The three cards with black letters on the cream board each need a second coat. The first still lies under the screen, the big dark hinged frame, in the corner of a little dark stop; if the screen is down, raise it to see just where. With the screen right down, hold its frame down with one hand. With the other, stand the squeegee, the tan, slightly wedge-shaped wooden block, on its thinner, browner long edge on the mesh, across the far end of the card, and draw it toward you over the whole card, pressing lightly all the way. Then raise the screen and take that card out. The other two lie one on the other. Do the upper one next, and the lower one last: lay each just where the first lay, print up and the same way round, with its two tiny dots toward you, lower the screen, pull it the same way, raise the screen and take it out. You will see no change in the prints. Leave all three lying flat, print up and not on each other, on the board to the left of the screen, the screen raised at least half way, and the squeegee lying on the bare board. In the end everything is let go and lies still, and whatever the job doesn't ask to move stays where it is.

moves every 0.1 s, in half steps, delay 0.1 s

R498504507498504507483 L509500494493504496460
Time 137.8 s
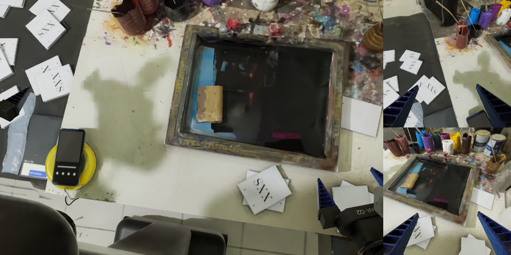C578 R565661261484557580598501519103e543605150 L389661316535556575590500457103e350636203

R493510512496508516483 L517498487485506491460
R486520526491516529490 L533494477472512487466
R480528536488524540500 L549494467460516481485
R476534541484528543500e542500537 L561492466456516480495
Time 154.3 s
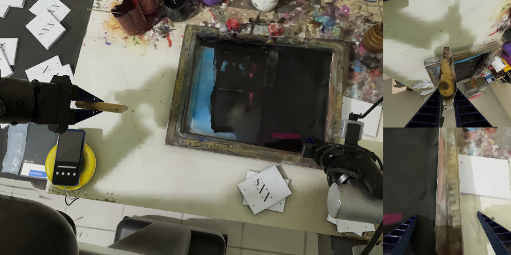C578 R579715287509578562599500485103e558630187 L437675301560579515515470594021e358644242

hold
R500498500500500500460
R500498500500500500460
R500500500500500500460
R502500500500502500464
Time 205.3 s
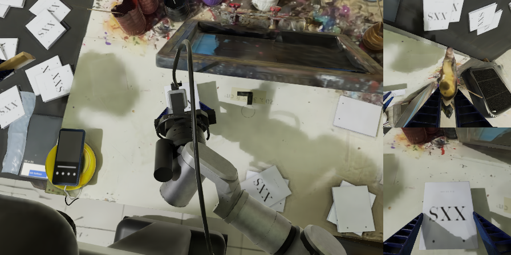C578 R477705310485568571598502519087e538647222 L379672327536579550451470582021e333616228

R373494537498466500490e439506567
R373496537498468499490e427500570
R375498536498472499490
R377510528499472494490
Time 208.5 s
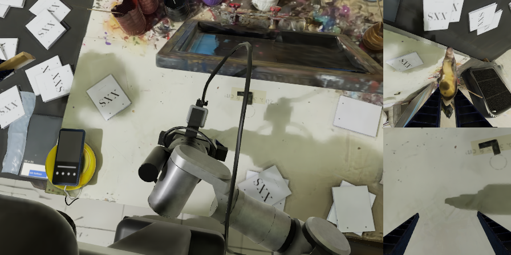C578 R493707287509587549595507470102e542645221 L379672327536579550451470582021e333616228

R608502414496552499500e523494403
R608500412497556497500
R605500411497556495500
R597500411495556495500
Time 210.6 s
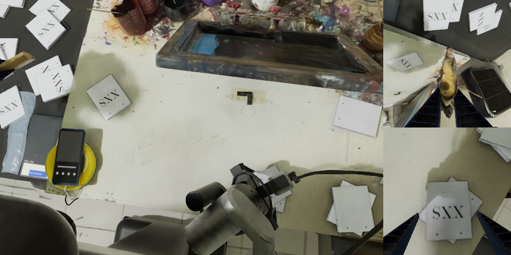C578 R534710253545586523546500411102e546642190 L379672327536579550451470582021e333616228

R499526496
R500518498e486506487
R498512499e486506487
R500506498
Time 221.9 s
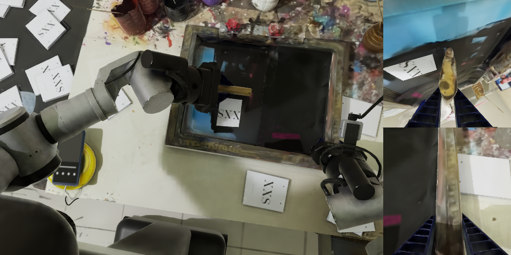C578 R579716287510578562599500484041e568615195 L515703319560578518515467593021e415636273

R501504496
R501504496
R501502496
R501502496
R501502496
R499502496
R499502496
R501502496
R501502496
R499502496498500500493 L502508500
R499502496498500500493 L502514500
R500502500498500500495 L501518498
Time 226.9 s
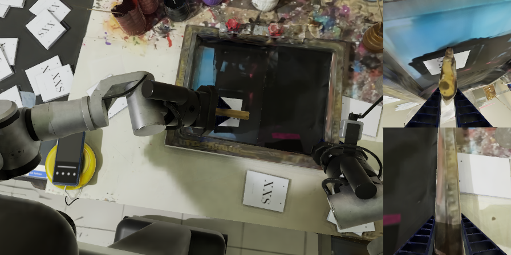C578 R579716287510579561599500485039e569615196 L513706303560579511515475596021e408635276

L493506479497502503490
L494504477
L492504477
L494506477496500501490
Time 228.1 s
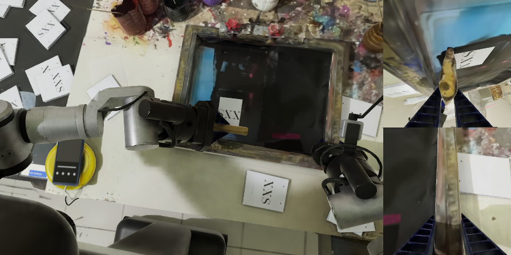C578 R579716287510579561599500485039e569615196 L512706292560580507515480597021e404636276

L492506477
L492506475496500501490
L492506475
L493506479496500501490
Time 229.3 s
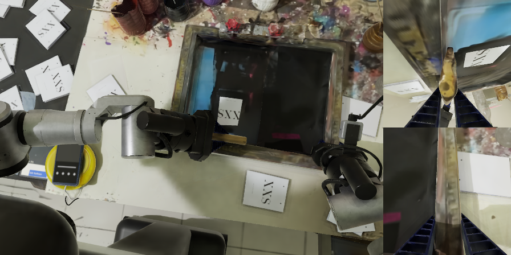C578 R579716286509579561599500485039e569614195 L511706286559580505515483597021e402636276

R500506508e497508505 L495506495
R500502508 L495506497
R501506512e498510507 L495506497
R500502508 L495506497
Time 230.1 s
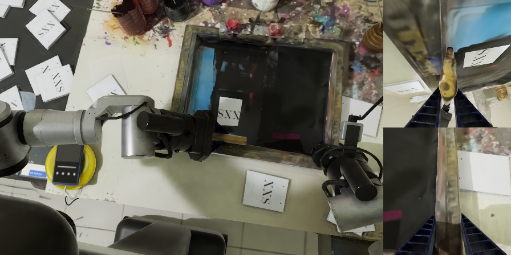C578 R579716285509579560599500485039e569613195 L511706286559580505515483597021e403636276

R501504510e497510505 L495506497
R501504512e497510505 L495506497
R502504514e498510507 L495506497
R502508522e495518514 L495506497
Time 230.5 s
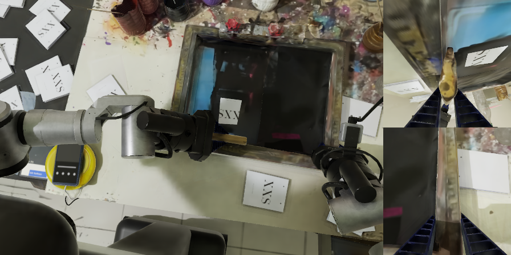C578 R579715284510580560599499485039e569613194 L511706286559580505515483597021e403636276

R503504518e496512509 L495506497
R502502516 L495506497
R502508522e495516512 L495506497
R502502516 L495506497
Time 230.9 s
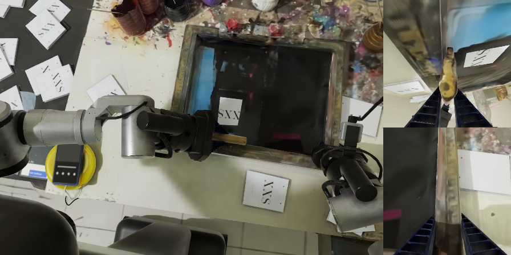C578 R579715285509580560599500485039e569614195 L511706286559580505515483597021e403636276

R501506520e497516511 L495506497
R501504518e496514509 L495506497
R501504520e496514509 L495506497
R503502518 L495506497
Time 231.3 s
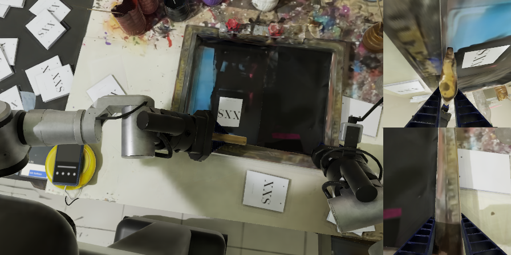C578 R579716285509579560599500485039e569614195 L511706286559580505515483597021e403636276

R499500502 L495506497
L495506497
R499498502500500500514 L495492497
R499498502500500500507 L496480499
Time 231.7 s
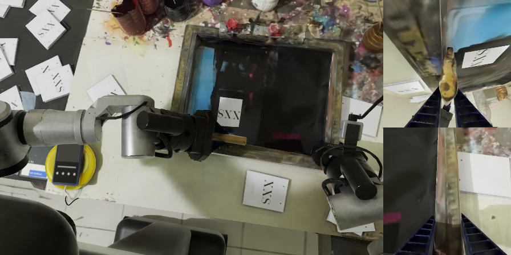C578 R579716286510579561599500485041e569614195 L511706286559581505515483597021e402636276

R497496503 L500458500502502500490
R497494503502500501500 L509436502505502497490
R499492502 L514442505505500495490
R501490504 L512460507503500495490
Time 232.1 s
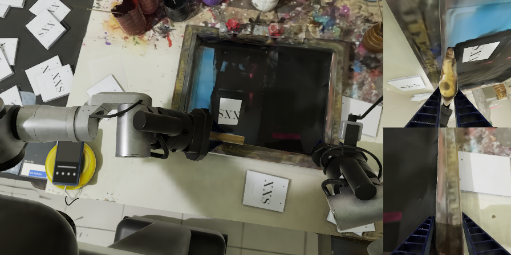C578 R578716286509579561599500485046e569614195 L509700286557582506516482597021e401634278

R501490506 L507478504
R502490508 L509482504
R502490510 L509486502
R503490512 L509486504
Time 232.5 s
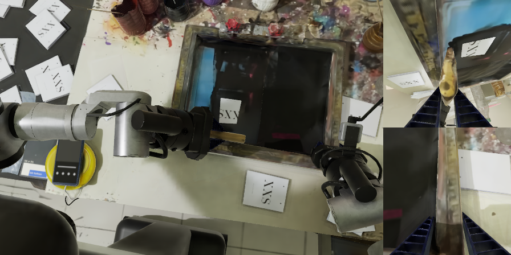C578 R578716285509579560599500485046e569614194 L509698286557582506516482597021e401633279

R503490512 L509486504
R501492510 L509486504
R500494508 L506490500
R500496506 L504494501
R499498504
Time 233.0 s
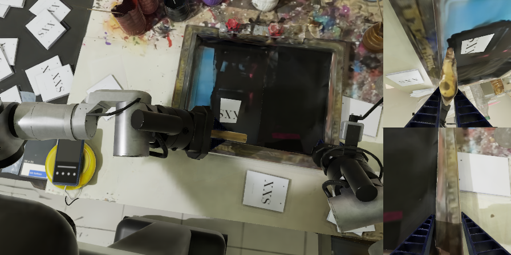C578 R579715286509579561599500485046e569614194 L510696286558581506516481597021e401633279

hold
hold
hold
R500500500502500500488 L486494508504492499490
R500498500502500500488 L469486516508484498490
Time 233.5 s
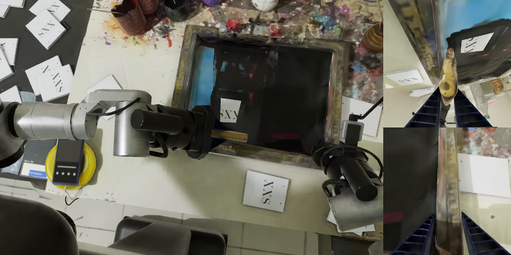C578 R579714286509578562599500485044e569614195 L510695287559581508514480597021e400633279

R499502496500502500493 L438472522512470499490
R497502497 L417458530515458500490
L402450527508454506490
R497500497 L395446527501452512490e471522475
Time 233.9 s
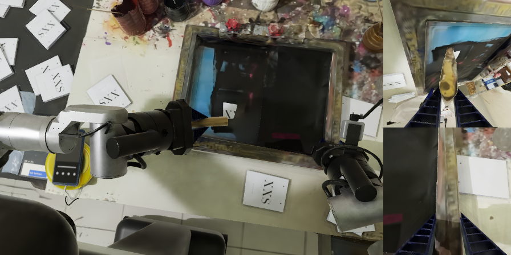C578 R579714287510578562599500484039e569614194 L496689295552580530490471595021e391636276

R498488499502500500506 L393442532494460516490e476510486
R498476500 L392444530483466515490
R500454506498500500500 L387444542480474511490
R501438510494500501500 L387448544480482509490
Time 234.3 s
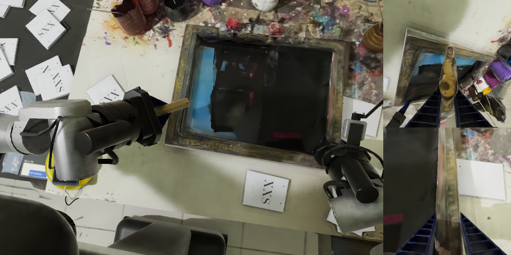C578 R579710287510578562599500484039e570611194 L472678301533588535467476591021e383635274

R500428516488498501500 L382456547483486504490
R501424520482498503500 L381462545485490498490
R503424526480498501500 L376474540488494495490
R504424530480498501500 L374478539492496494490
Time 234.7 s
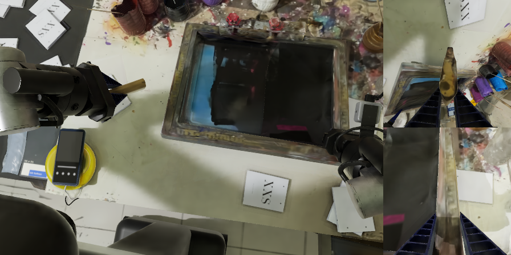C578 R579696290508584553599501484039e574597200 L448670310529592526460487591021e365626274

R503424536480498503500 L371488535497494495490
R504426540480498503500 L371494537500494494490
R506426546480500503500 L370504532506496492490e420478407
R507426552480500503500 L366508533511494493490e434484397
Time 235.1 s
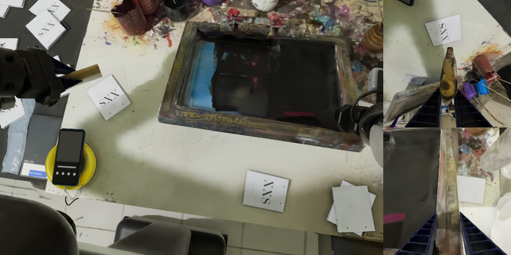C578 R580682295506592538599500485039e574593211 L422666317534590526459490591021e345618260

R507428558482500503500 L365518529515492494490
R508428562486500502500 L365522531519492495490
R509432566490500501500 L370528523520492497490
R509438566492500502500 L376528524522490498490
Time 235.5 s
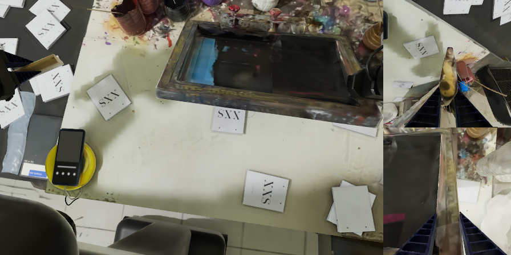C578 R582669305504597524599500485039e571596228 L396669324538584539456479587021e335615240

R508452554494502501500 L411524515516490498490
R505464542496502501500 L440520507508492498490
R502480522 L474510503
R501490510 L489506499
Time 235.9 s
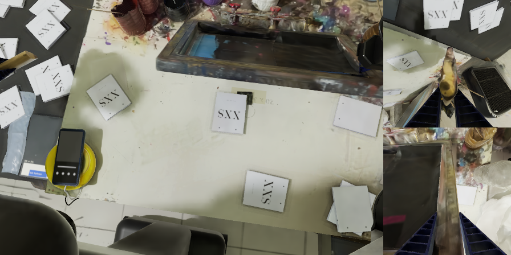C578 R583661314503598519599500485039e565595242 L380672328537579549452471583021e334617229

R499496504
R499496504 Le503510495
R499496502 L499502496e503510495
R499496502
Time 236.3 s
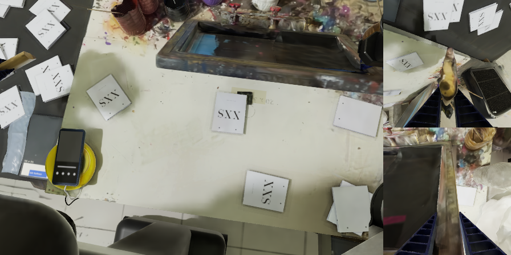C578 R584660314503598519599500485039e564594243 L379673328536579549451471582021e334618228

R499496502
R499496502
hold
hold
hold
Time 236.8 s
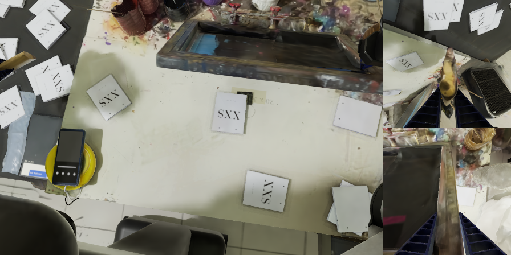C578 R584660314503598519599500485039e564594244 L379672328536579549451471582021e334618228

hold
R499496502500500500540
R499492504500500500540
R497476505502500501540
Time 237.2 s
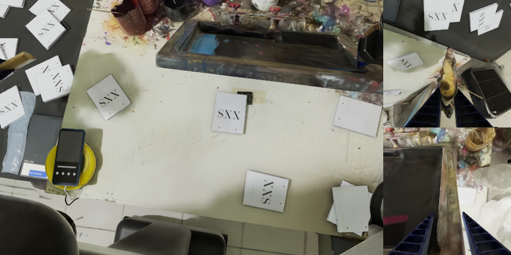C578 R583659315503598520599500485061e564594243 L379673327536579549451471582021e334619228

R495456505506500500533
R475428498514500498520
R457412486520500499508
R441418462524496498500
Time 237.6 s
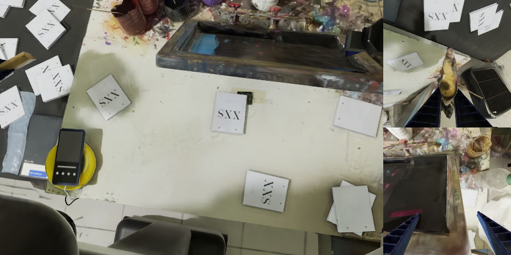C578 R579647315502596527599502484102e567589238 L379673327536579549451471582021e334619228

R430430446526496497500
R421466427519496493500
R417494420512498491500e499386385
R417538420504498493500e480382414
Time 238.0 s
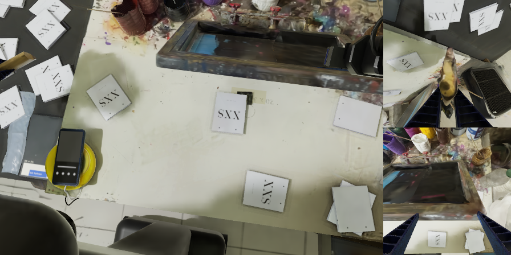C578 R563634305504590544599504484103e573578216 L379673327536579549451471582021e334619228

R427570424500498494500
R433598439501498498500
R439612456502496501500
R443624465507494504500
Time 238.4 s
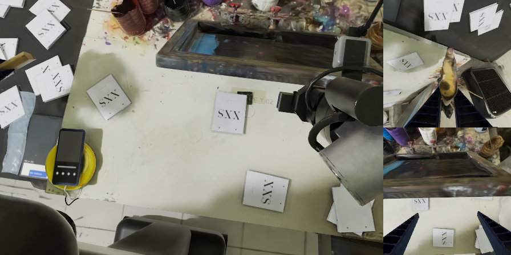C578 R549647293507587549599501485103e571564206 L379673327536579549451471582021e334619228

R446626475514496507500
R440628474516496506500
R438624477518496506500e518660481
R432622484519498501500e498706468
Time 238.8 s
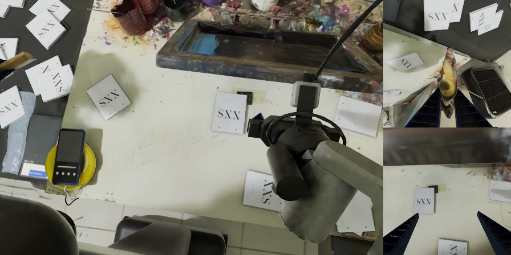C578 R538670291503580560599505489103e573581207 L379673327536579549451471582021e334619228

R433618495520506499500e466716463
R427610515510506498500
R432606532503504495500
R437588553502504493500
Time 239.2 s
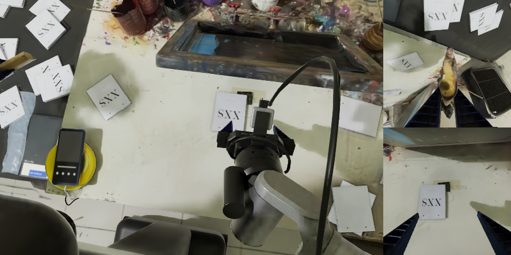C578 R523692294506571570599504488103e567620205 L379673327536579549451471582021e334619228

R444584554498504492500
R460558545499502494500
R476542529
R491522513
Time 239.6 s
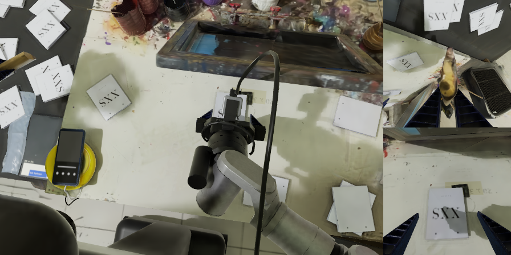C578 R513706305510571570599501485103e553638214 L379673327536579549451471582021e334619228

R496510501e489510497
R499504496e494506493
R501504496
R501504498
